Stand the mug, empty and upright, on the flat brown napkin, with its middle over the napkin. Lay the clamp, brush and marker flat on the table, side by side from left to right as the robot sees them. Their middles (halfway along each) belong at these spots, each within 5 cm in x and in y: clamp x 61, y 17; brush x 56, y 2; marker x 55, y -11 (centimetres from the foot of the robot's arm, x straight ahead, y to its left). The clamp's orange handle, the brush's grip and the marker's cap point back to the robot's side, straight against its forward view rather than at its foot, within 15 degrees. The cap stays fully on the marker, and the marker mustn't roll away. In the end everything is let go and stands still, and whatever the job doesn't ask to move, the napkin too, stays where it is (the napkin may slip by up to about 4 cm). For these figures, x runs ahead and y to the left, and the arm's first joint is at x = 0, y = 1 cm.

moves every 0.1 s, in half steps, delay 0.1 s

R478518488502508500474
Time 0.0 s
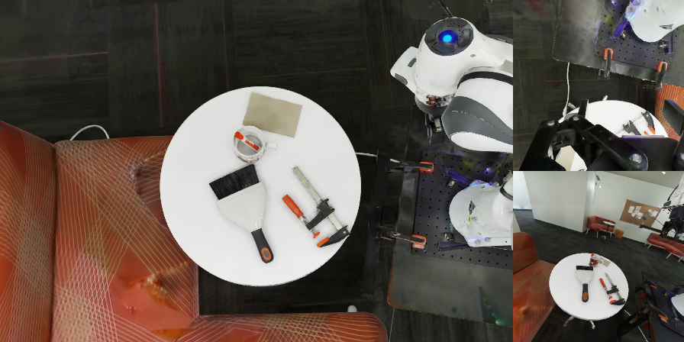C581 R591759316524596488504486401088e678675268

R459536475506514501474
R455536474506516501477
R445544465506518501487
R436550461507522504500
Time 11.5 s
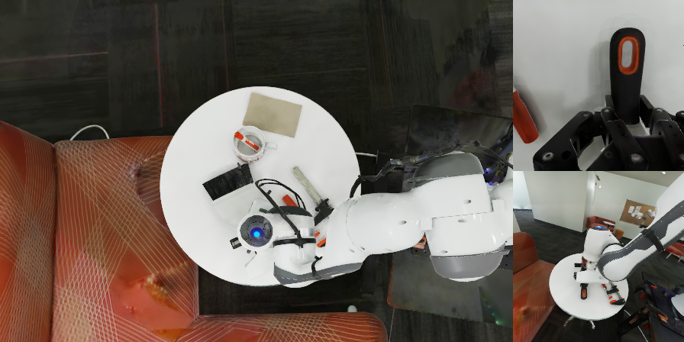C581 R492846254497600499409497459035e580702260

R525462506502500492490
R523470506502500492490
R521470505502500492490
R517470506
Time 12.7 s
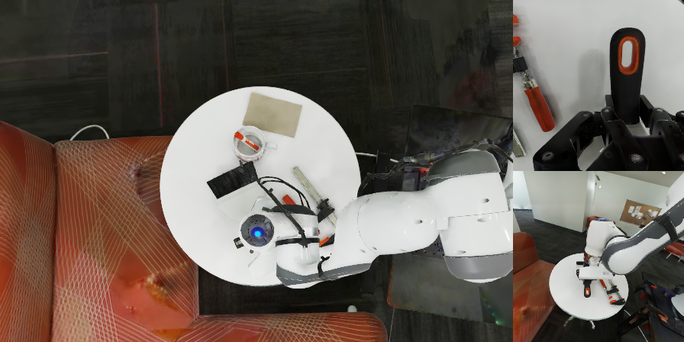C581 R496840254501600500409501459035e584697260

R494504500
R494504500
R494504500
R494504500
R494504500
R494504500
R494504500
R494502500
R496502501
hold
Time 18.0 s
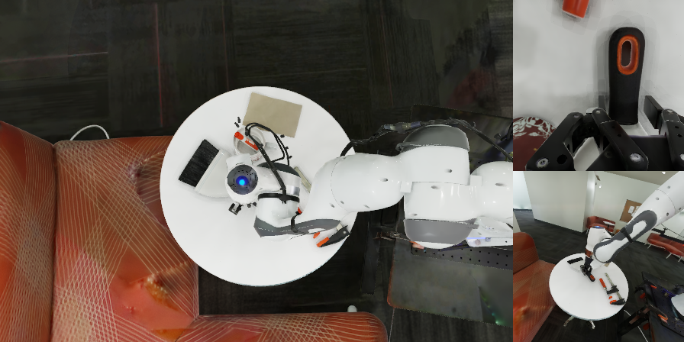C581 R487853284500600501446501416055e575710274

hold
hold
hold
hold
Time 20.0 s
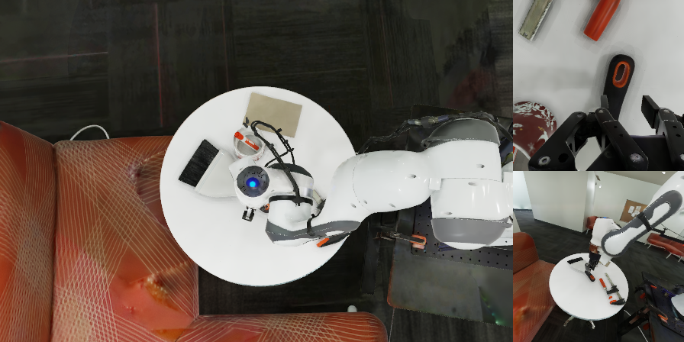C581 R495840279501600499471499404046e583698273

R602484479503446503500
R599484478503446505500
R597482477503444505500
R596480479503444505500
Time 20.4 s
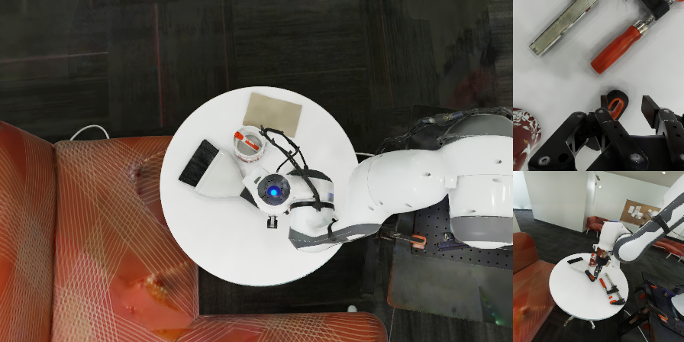C581 R508840274503600499497499400046e589692274

R596480479502444507500
R596480481502446507500
R594480481502446507500
R571480487503460505500
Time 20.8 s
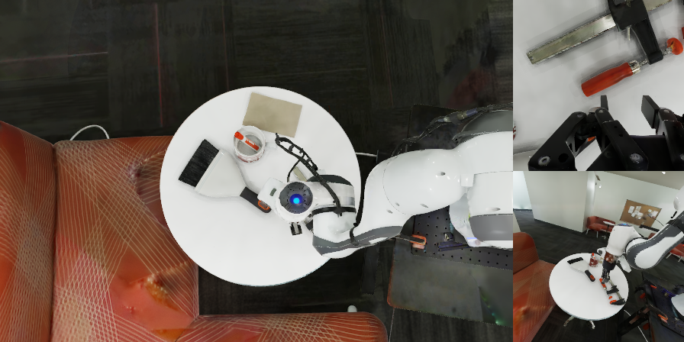C581 R520840270503600499524498403046e594687274

R565480490503464505500
R558482490502466507500
R556484492502466507500
R545484495502474507500
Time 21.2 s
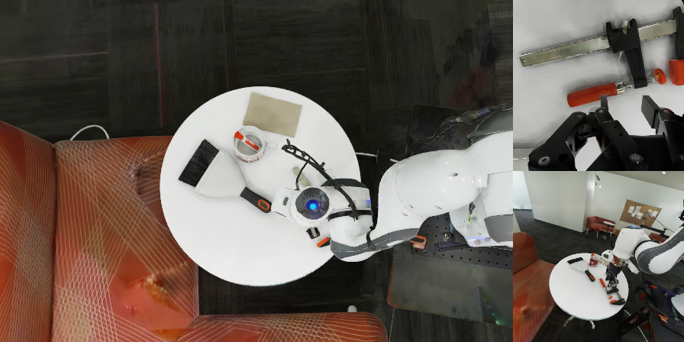C581 R528839267503600499542498409046e598684274

R540484496502478507500
R534484496502480507500
R532484498503482505500
R532486498503482505500
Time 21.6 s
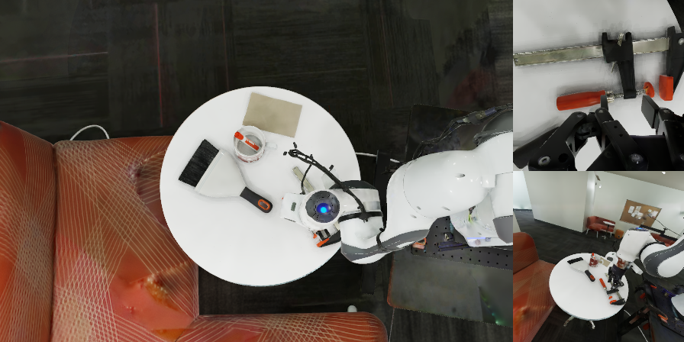C581 R533839266503600499551498414046e600682273

R530486497502484507500
R530486497500484506500
R527486499500484506500
R520486501502488507500
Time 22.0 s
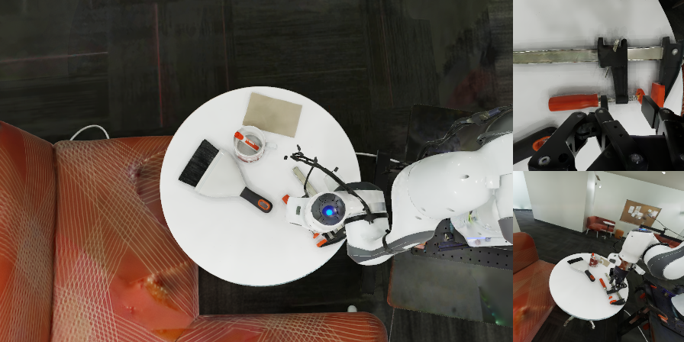C581 R536839265503600499557498418046e601681273

R516486504502492507500
R512486503502496507500
R510488502503496505500
R510488502503496505500
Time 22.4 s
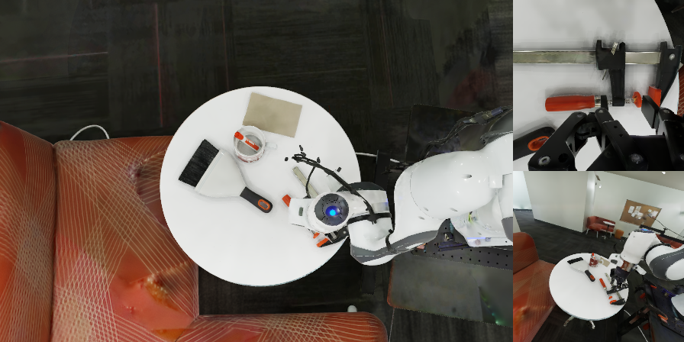C581 R537839265503600499559498419046e602681273

R510488502503496505500
R507488504
R505490503
R503494503
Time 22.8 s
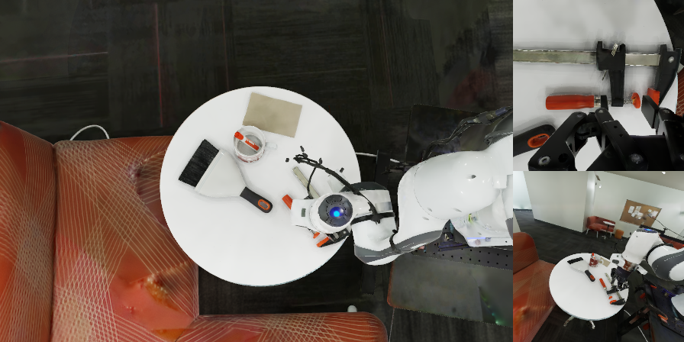C581 R538838265501600500561500421046e604680273

hold
hold
R499504498
R497504497
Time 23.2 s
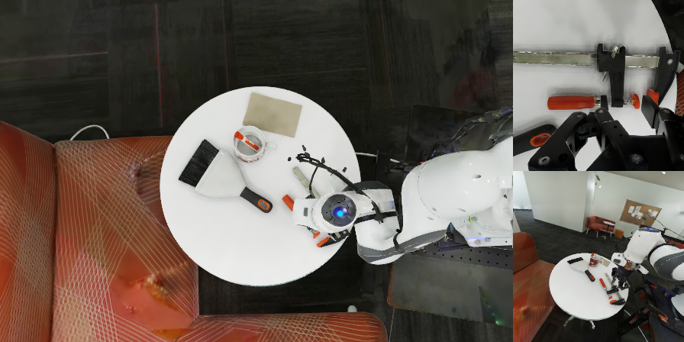C581 R539837265500600501561500421046e605679273

R497504497
R496504499
R498504500
R498504500
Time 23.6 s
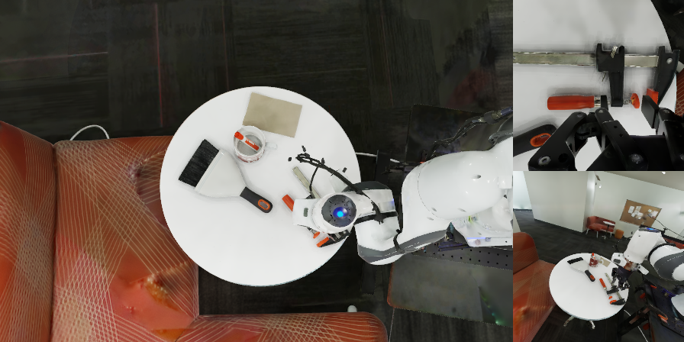C581 R539837265500600501561500420046e605679273

R498504500
R498504500
R498504500
R496504499
R496502499
R496502499
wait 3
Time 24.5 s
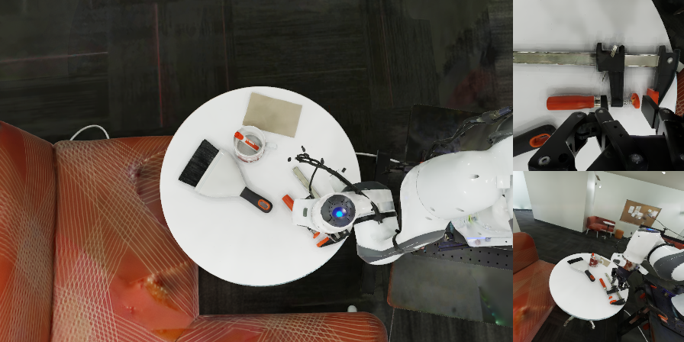C581 R538837265500600500560500420046e604680273

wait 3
R503520503
R507540506
R506556508
R506564508
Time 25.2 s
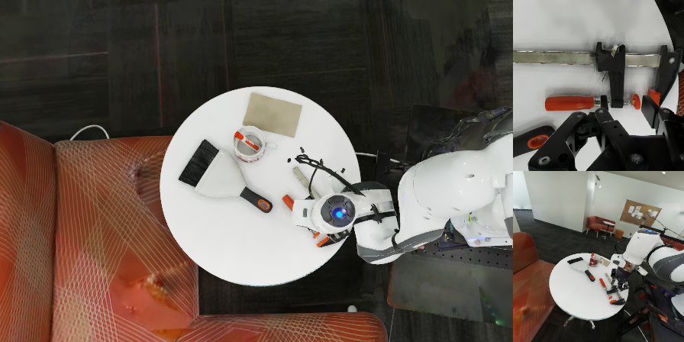C581 R538840265500600500561500421046e602681273

R502562507
R499554504
R495548503
R495544503
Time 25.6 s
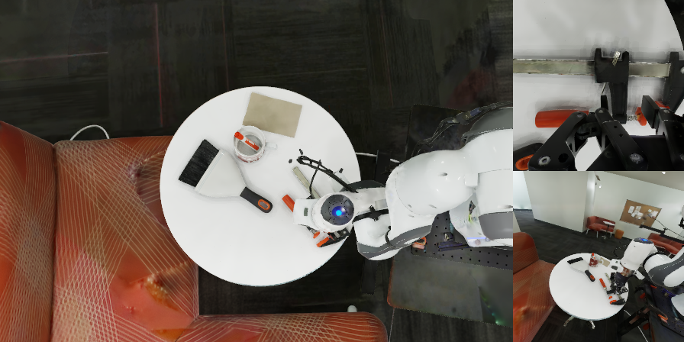C581 R540848265501600500561499420046e595686274

R495530505
R497518505
R497508505502500500460
R496500507502500500460
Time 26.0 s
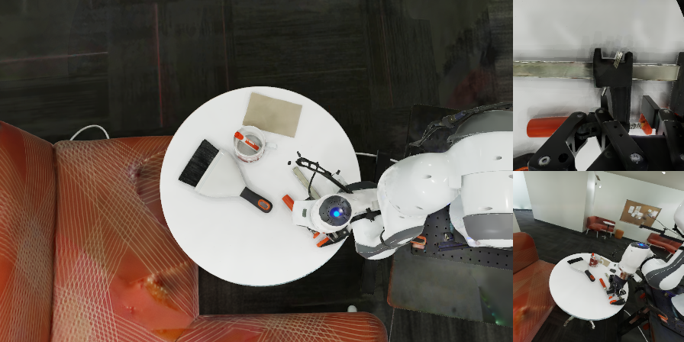C581 R540853265501600499561499420045e591689274

R498498508502500500460
R498498508502500500467
R501500504502498500476
R501500502502498500476
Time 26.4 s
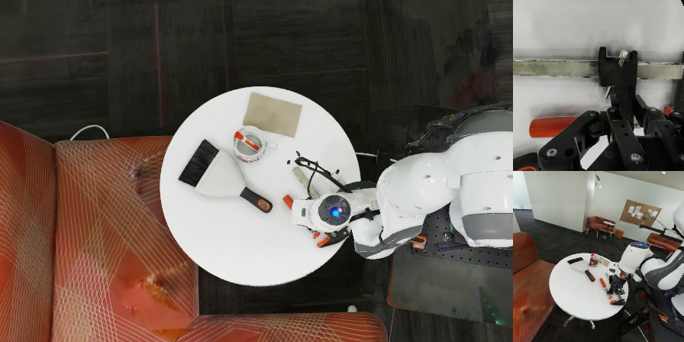C581 R539853265500600499561499420024e591689274

R503500503502500500476
R503500503
hold
R503500503
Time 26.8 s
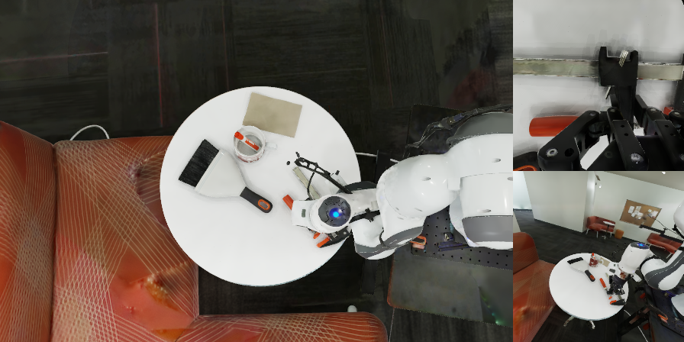C581 R539853265500600500561500421024e591689273

R503500503
R503474503
R503450503
R503424503
R505402503
R511412505
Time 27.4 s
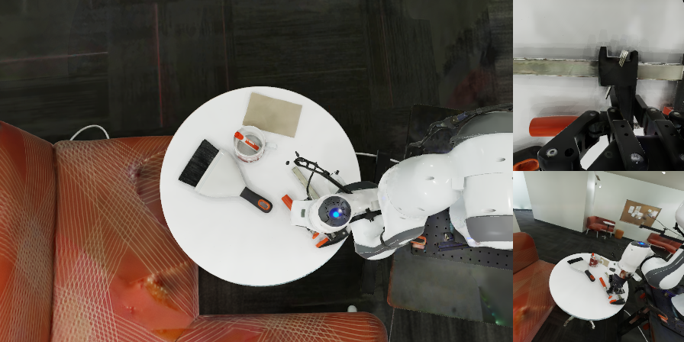C581 R537850265499600500561501421024e593688274

R516432504
R519454505
R522470504
R518476503
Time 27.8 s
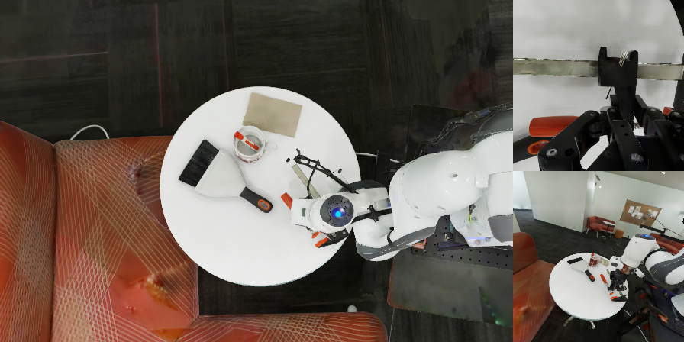C581 R537843266498600501560502420024e599683274

R516478502
R512478503
R508482502
R504488501
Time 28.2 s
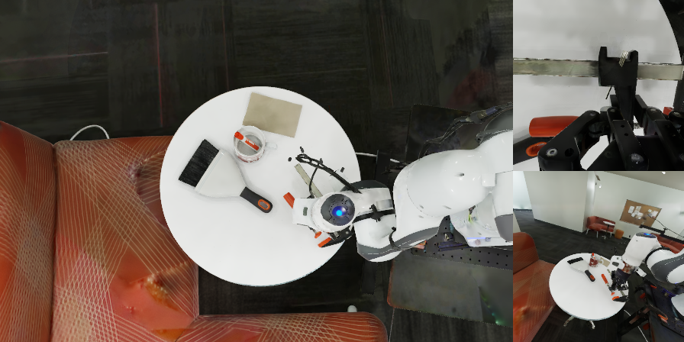C581 R539841266500600500560500420024e601682274

R502496500
hold
R498504500
R496504499
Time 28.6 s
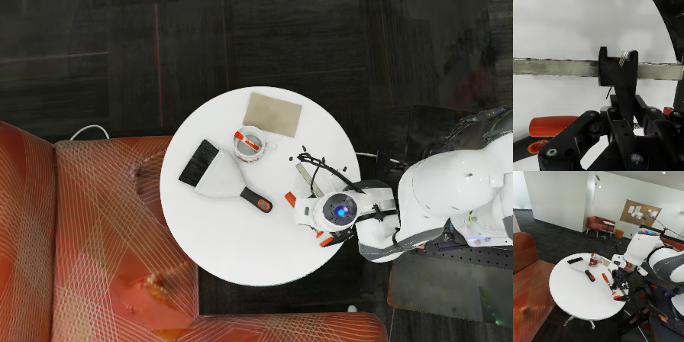C581 R540840266500600501561500421024e603680274

R496504499
R496504499
R488482497498510500490
R478460496498520500490
R464454495500534500490
R454456494502546500490
R450468493502554500490
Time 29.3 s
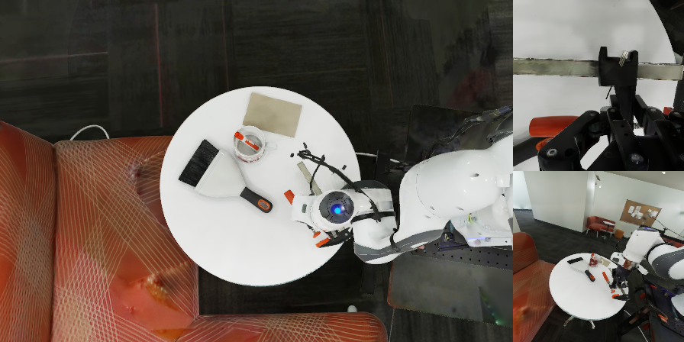C581 R537836266501600499552499415024e604680273

R449480489502558500490
R449490489502558500490
R447494490502560499490
R444498492502560499490
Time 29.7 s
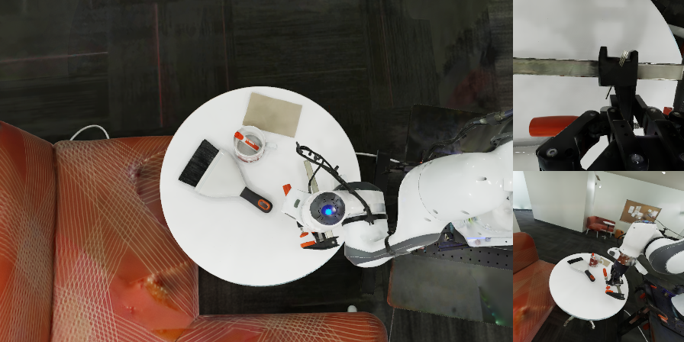C581 R531832264500600499528499404024e605679272

R442502491502560499490
R442506493502560499490
R442508493500560498490
R441508495500562498490
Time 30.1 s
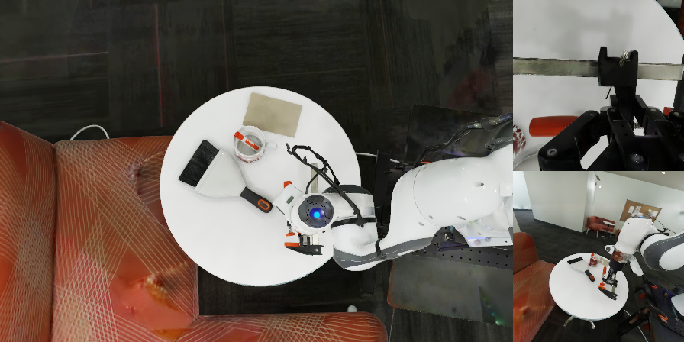C581 R524830263499600499500499400024e603680270

R441508495502562499490
R441508495502560499490
R441508495503560497490
R441508495503560497490
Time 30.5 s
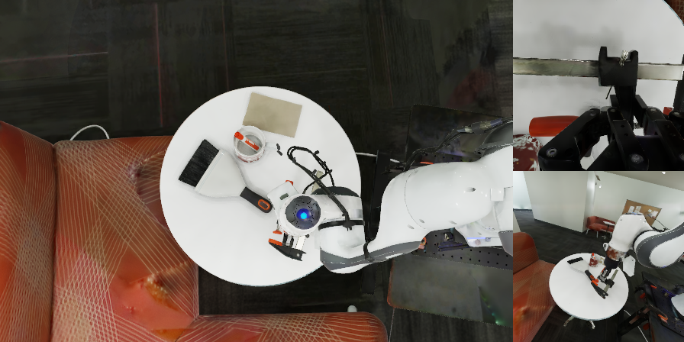C581 R517829262499600499471499404024e600682269

R439506497503562497490
R439508497502562499490
R439508497504560499490
R441508497504560499490
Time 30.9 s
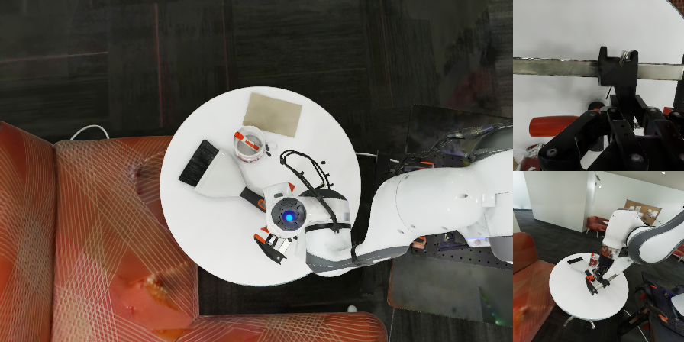C581 R510828261500600498445498416024e597684267

R441508497505560497490
R441508497503562497490
R438508499503562497490
R438510501505560497490
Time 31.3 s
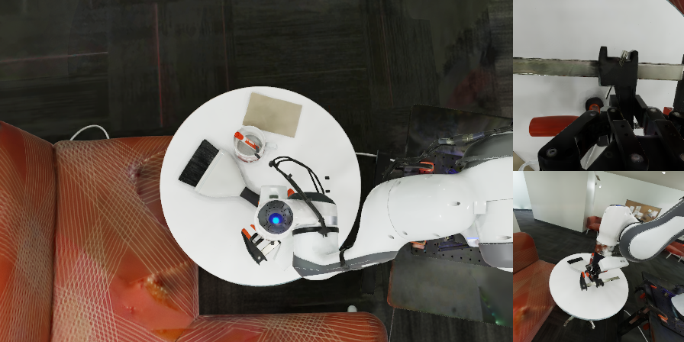C581 R503827259500600498424498435024e594687264

R438512501505560497490
R438516499505560497490
R438520499504560499490
R440524501506562500490
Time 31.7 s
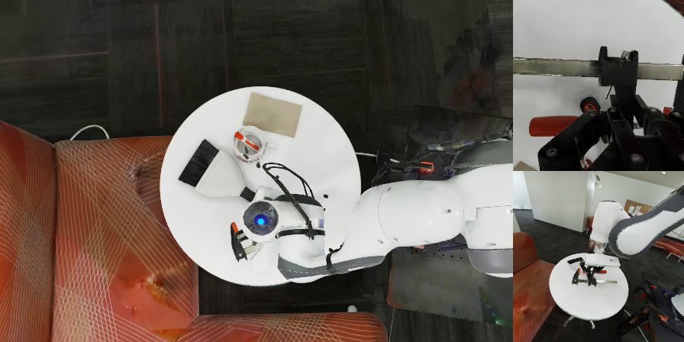C581 R496827258500600497409499459024e591690262

R440530501507562498490
R440542501507560498490
R438552501507560498490
R444576502507552498490
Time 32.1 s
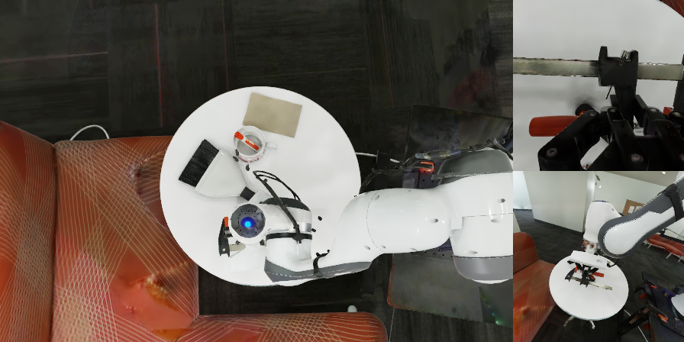C581 R489829257500600497401499487024e586695260

R451588504507542498490
R461592507507532498490
R466576510506524500490
R470566511508516502490
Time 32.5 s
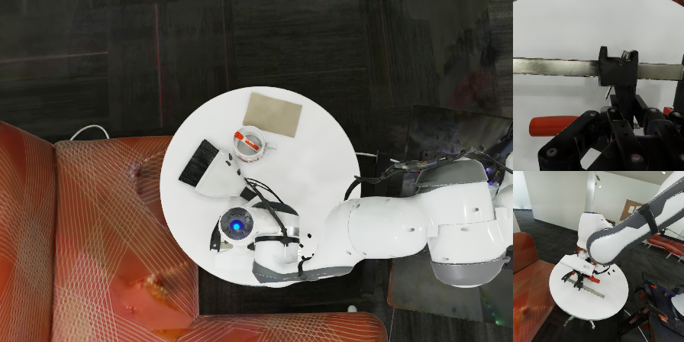C581 R485839256502600497400502506024e580703257

R473554510507510504490
R475548510507508504490
R477544511507506506490
R479536509507506506490
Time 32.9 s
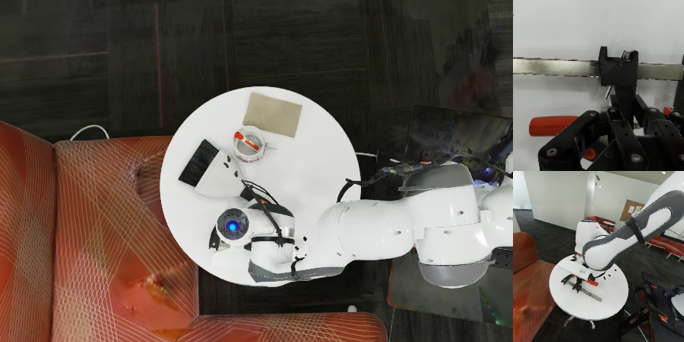C581 R484845256503600497400503509024e577708257

R481534510507506506490
R481532510507506506490
R481534510507504506490
R482536508507504506490
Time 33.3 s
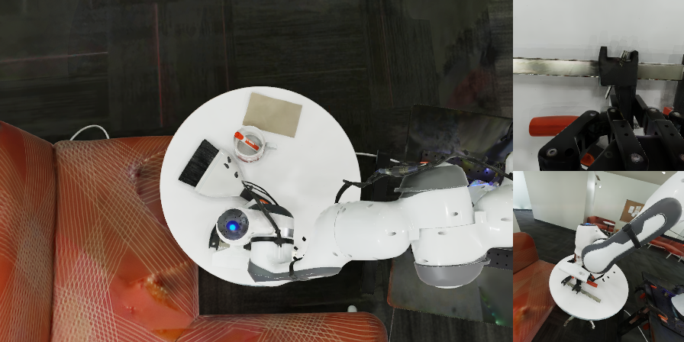C581 R484848256503600497401503510024e576710256

R483534508507504504490
R483528508507504504490
R482522506505504505490
R484518506505504505520
